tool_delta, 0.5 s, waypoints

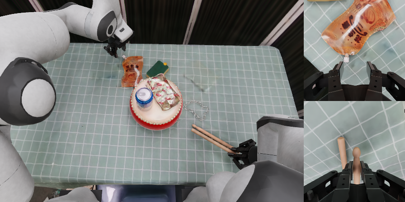R 343 793 80, -34 92 21, -52 0 -85, 15. L -154 757 557, 1 100 -1, -66 0 -75, 45. Camera 854, 1 93 36, 100 -1 0

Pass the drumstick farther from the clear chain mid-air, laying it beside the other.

R508512525501497501486 L491480511500499508501
